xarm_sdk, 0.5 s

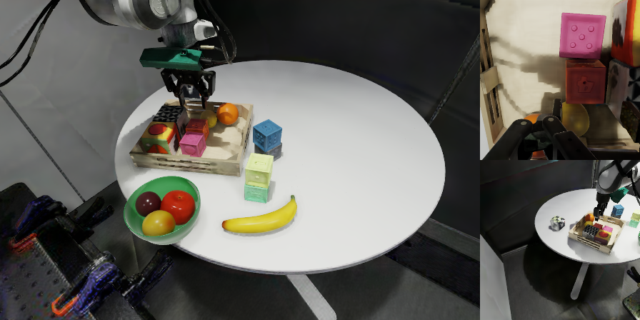R 612 78 126, 0 1 -100, -42 91 1, 63. Camera 214 -417 498, 55 47 -69, 62 -79 -4
arm.set_servo_cartesian([611.8, 77.9, 125.6, 179.7, 0.1, -155.3])
arm.set_gripper_position(604)

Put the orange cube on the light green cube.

arm.set_servo_cartesian([617.3, 80.5, 77.5, 179.6, 0.1, -151.9])
arm.set_gripper_position(601)
